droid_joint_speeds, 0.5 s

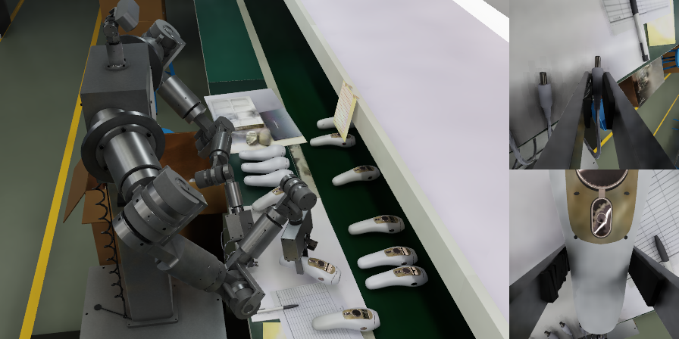R joints 128 -84 -97 -95 -7 128 43, 439 -279 87, 15 -8 -99, -47 -88 0, 51. L joints 42 102 2 -68 -31 53 -90, 286 -209 48, 15 -63 -76, -35 -76 56, 9. Camera 103 -1553 1337, 12 82 -56, 99 -14 0

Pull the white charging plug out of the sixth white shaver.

[0.21, 0.39, 0.04, 0.32, 0.39, -0.43, -0.74, 0.90, 0.04, -0.03, 0.02, 0.01, 0.03, -0.05, 0.00, 0.71]
